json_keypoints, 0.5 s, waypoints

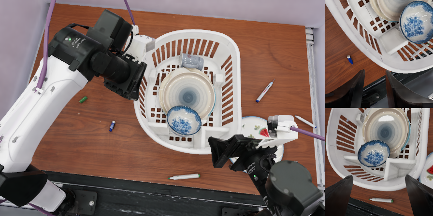R 225 -154 250, 80 34 -49, 16 -91 -37, 87. L 332 112 216, 15 -34 -93, -44 -86 25, 35. Camera 144 3 778, 26 3 -96, 11 -99 0
{"right": {"points": [129.0, -195.2, 308.7, 216.7, -105.3, 269.8, 233.9, -203.3, 229.9]}, "left": {"points": [313.9, 153.1, 327.2, 319.8, 88.0, 222.8, 344.1, 135.8, 209.1]}}

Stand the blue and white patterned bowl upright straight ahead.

{"right": {"points": [129.0, -195.1, 308.8, 216.7, -105.3, 270.0, 234.0, -203.2, 230.1]}, "left": {"points": [330.4, 84.5, 304.6, 328.2, 11.4, 205.5, 360.4, 53.8, 189.1]}}
